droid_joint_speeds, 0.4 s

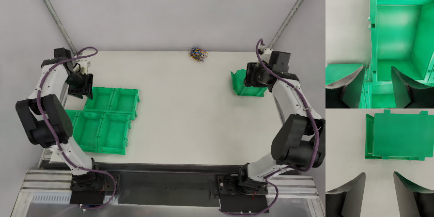R joints -11 92 72 -24 -9 -8, 427 -371 161, 73 0 -68, 0 -100 0, 51. L joints 15 104 86 -53 9 16, 364 388 114, 31 -7 -95, -5 -100 5, 46. Camera -115 16 851, 49 2 -87, 2 -100 -1

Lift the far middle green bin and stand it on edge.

[0.00, 0.00, 0.00, 0.00, 0.00, 0.00, 0.40, 0.00, 0.12, -0.38, 0.49, 0.00, 0.01, 0.48]
